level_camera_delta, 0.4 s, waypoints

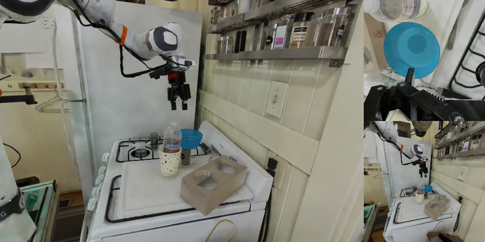R -1 204 744, 11 97 -23, -51 25 82, 87. Camera 490, 2 32 95, 100 -5 0

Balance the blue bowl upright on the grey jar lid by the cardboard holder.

done
